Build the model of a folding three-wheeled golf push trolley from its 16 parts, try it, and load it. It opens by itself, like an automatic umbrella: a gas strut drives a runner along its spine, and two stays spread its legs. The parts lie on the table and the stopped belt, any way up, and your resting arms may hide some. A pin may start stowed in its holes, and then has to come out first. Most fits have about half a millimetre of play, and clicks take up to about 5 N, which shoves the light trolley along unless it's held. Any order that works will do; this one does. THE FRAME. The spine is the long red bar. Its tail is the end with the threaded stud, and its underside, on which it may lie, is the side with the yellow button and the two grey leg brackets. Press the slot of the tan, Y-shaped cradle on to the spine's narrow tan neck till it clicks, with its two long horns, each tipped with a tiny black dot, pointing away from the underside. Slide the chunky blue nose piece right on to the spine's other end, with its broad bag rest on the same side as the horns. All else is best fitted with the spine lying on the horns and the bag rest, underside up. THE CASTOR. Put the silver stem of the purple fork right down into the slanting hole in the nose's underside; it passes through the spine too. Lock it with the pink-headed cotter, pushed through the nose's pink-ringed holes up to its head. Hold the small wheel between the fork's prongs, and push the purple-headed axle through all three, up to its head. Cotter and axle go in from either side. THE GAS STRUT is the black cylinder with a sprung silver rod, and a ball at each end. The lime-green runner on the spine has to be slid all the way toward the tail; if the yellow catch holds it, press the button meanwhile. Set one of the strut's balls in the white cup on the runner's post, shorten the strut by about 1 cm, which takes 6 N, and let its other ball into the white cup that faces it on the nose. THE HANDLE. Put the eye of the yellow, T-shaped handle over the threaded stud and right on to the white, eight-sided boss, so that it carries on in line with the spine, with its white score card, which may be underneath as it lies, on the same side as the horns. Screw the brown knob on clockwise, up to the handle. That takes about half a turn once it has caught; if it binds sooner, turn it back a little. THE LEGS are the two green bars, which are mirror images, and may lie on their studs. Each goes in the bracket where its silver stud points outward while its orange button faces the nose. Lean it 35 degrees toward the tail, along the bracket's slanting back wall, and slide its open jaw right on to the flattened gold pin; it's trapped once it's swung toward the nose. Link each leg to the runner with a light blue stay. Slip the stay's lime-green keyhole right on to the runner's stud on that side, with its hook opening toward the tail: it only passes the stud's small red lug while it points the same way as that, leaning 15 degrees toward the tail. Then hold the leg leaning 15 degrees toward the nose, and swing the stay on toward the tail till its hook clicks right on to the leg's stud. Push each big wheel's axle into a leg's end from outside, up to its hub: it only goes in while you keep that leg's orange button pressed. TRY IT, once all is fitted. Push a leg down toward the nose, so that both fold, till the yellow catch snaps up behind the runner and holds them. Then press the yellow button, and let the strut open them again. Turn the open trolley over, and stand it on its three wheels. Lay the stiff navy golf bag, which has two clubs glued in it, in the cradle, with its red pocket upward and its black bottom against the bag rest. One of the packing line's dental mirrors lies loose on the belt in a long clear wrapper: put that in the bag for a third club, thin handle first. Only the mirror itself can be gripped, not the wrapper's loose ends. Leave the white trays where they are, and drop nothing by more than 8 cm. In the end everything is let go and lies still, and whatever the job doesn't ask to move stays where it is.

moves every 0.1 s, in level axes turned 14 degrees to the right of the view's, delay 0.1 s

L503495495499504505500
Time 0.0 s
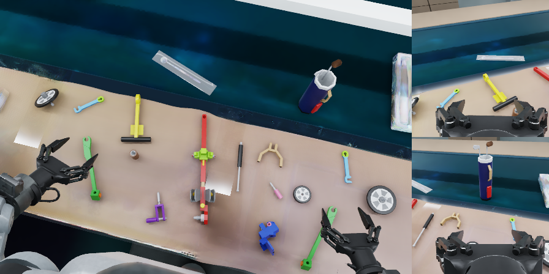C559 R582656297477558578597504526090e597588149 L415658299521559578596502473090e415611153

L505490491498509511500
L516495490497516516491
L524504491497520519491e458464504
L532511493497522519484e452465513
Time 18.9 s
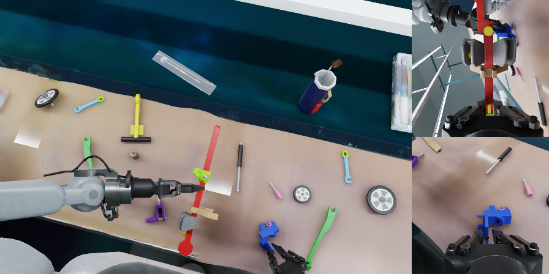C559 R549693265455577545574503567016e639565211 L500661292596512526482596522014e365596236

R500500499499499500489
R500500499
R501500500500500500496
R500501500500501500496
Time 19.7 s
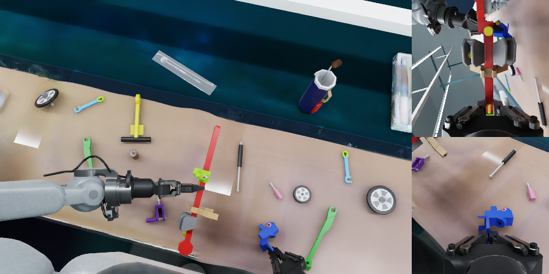C559 R548688265453577543572504569006e638563204 L500661292596512526482596522014e365596236

R491464523505494504495
R480462539508489507496
R473467553510486508495
R469473559511485508495
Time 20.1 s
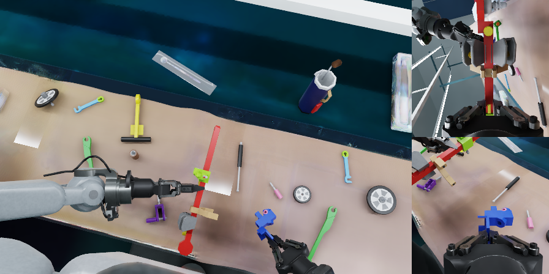C559 R542675274443571542563505577006e636561197 L500661292596512526482596522014e365596236

R467479561511484507495
R466481561510484507495
R465482561510484507496
R465483560510484507495
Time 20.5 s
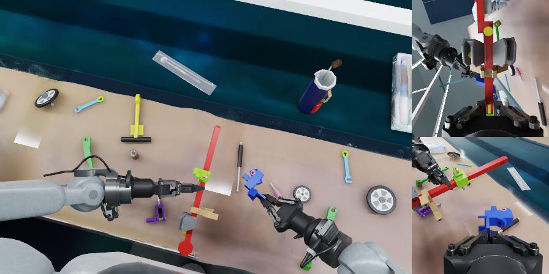C559 R530667298427558537546500589006e639568221 L500661292596512526482596522014e365596236

R464483559509484507496
R464483559509484507495
R464483558510484507495
R464484556510484507495
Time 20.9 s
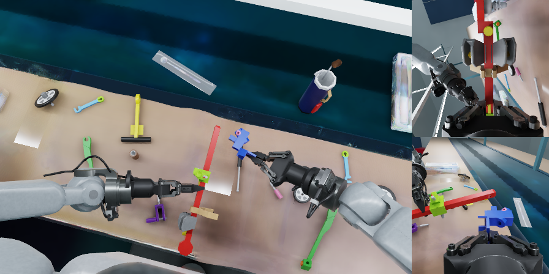C559 R517659321414544526526493596006e635570250 L500661292596512526482596522014e365596236

R467487542509484507496
R470490530508485506495
R480498508505490504496
R488502493503495503496
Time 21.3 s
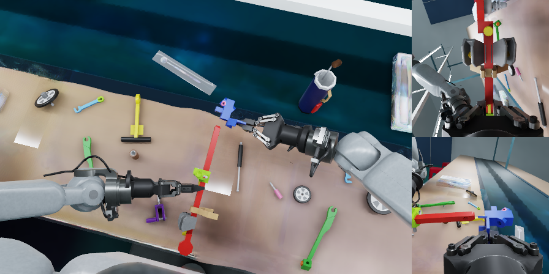C559 R505654336406533512507482598006e625573271 L500661293596512526482596522014e365596236

R496504490
R499502496
hold
hold
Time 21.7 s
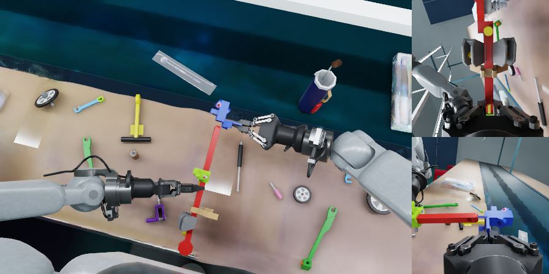C559 R503655334406531510504481598006e623574272 L500661293596512526482596522014e365596236

hold
R499500497
R499500494501499499495
R499501493
R500501494
R501500497e504505493
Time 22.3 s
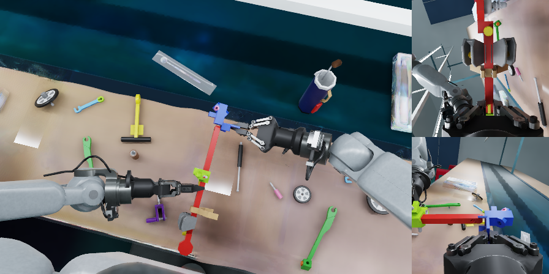C559 R503655332406532509503480598006e624574272 L500661293596512526482596522014e365596236

Re503505494
hold
hold
hold
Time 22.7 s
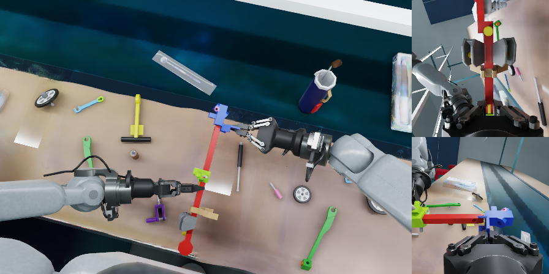C559 R503655331406532509503480598006e625575270 L500661293596512526482596522014e365596236

R500501498
R500501497
R500502495
R501503494
R501503491
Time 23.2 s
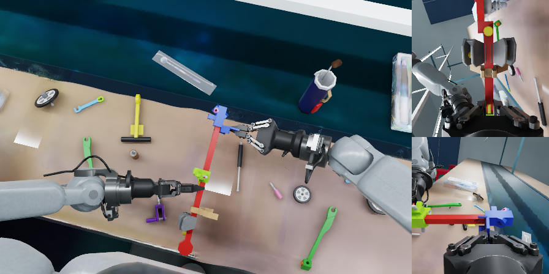C559 R503655330406532509503480598006e625576270 L500661293596512526482596522014e365596236

R500503489e505506491
R500503489e505506490
R500502490
R500502490
